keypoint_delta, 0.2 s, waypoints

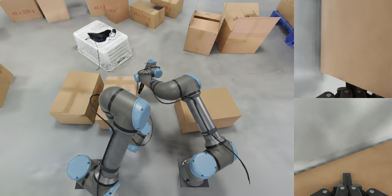R -68 1143 842, -36 81 -46, -6 -51 -86, 0. L -83 1130 520, -27 83 49, 5 -49 87, 0. Camera 1222, 0 83 56, 100 0 0

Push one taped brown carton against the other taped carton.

R487496501498499502498499502 L492495503496500497497496505
